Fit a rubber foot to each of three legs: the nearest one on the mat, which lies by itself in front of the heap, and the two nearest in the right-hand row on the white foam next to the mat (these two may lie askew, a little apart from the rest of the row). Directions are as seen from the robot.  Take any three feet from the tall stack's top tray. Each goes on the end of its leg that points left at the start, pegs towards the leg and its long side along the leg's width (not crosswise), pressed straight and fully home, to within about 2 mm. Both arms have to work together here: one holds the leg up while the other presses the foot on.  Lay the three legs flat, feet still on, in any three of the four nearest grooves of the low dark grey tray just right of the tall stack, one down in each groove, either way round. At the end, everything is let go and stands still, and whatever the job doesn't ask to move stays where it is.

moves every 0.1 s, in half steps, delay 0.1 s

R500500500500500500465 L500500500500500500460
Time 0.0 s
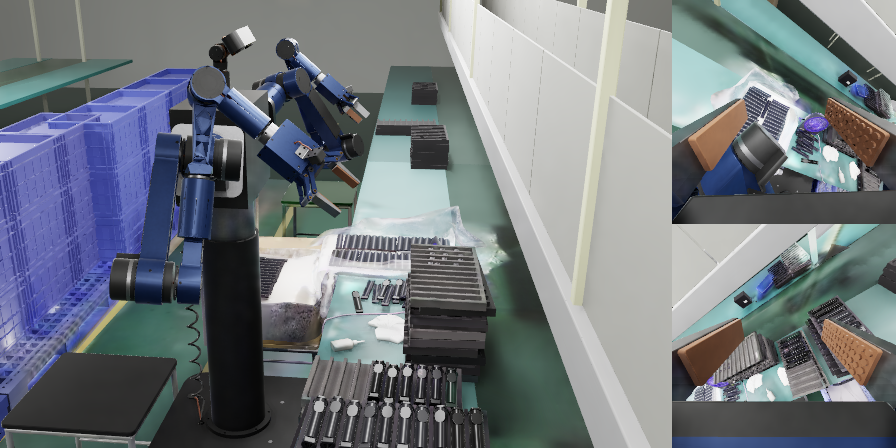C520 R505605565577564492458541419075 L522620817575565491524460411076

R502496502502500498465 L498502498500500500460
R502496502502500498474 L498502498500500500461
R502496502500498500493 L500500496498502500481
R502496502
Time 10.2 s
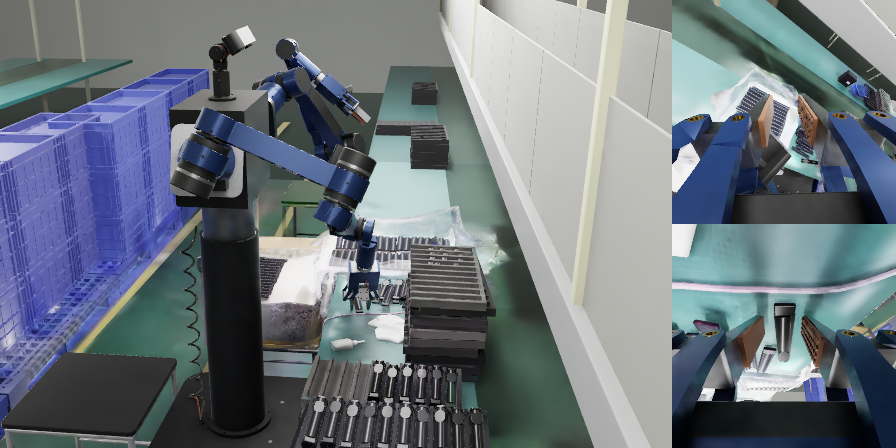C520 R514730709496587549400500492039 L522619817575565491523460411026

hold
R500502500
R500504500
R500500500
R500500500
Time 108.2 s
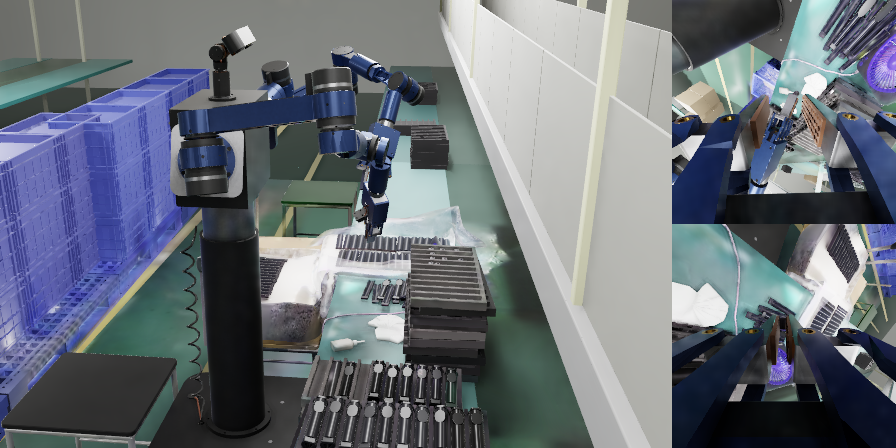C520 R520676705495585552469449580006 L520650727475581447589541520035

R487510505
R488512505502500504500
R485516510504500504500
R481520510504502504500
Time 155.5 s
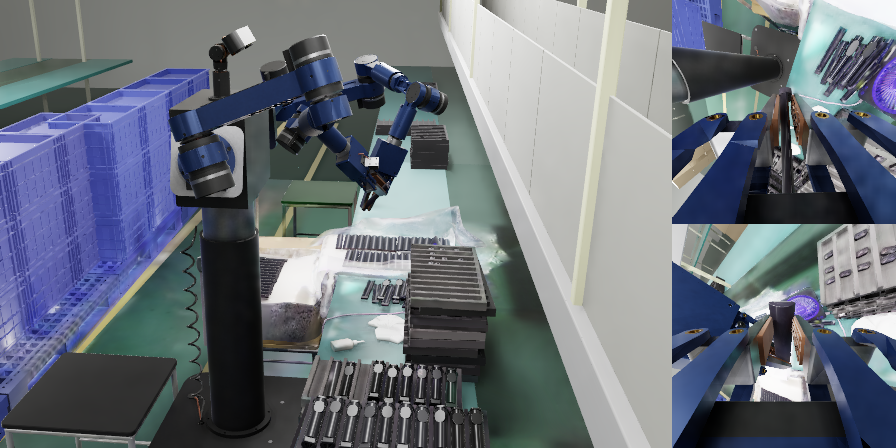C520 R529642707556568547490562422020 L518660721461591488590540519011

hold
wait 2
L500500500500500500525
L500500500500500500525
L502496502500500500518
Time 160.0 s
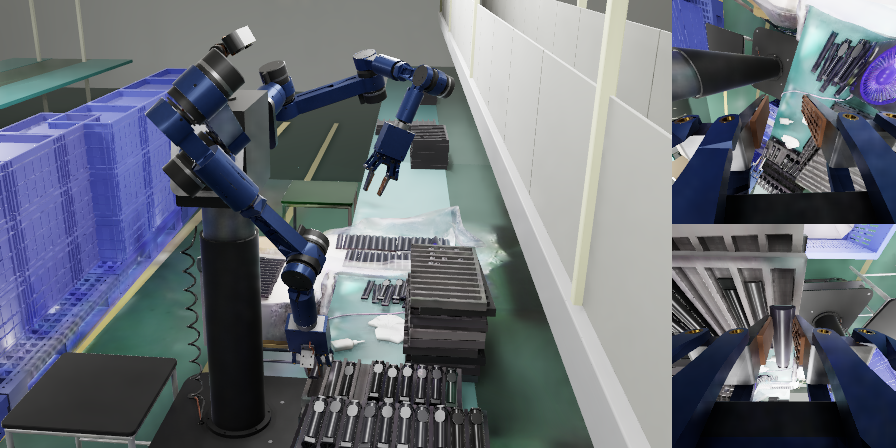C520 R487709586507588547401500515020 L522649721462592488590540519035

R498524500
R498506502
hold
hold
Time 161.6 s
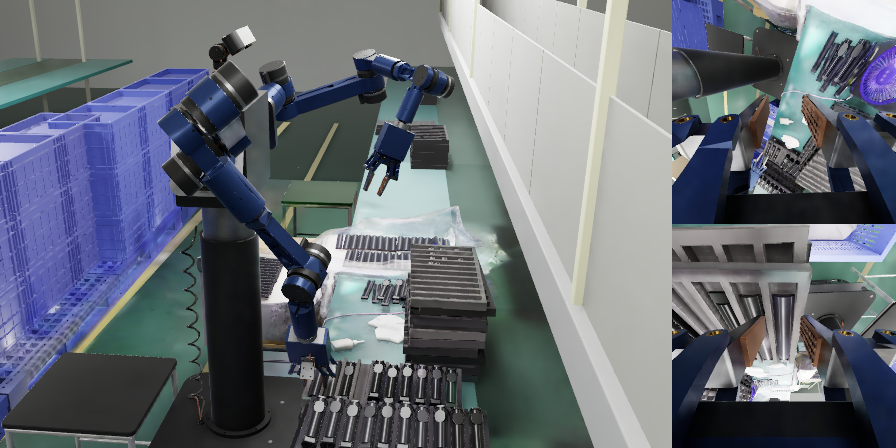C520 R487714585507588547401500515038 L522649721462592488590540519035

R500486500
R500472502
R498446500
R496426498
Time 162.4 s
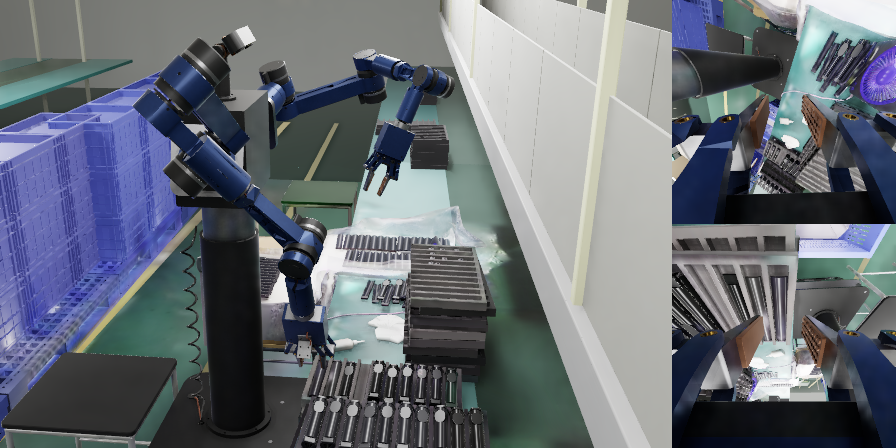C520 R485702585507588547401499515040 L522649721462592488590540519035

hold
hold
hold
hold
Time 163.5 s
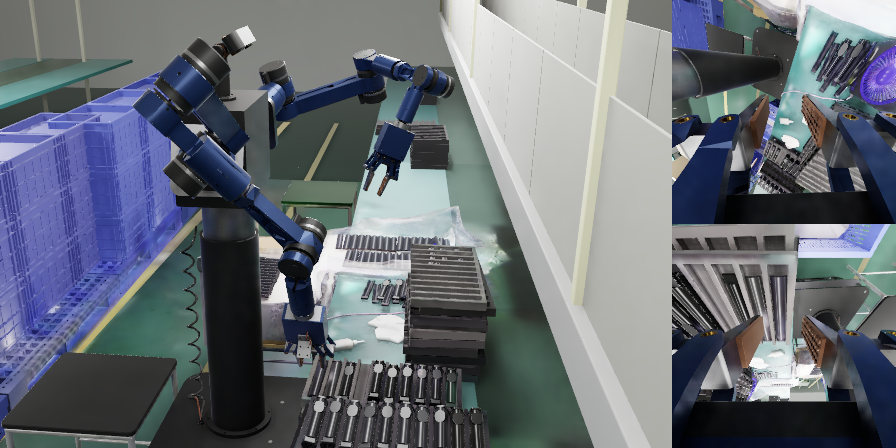C520 R485702586507588547401499515040 L522649721462592488590540519035

done
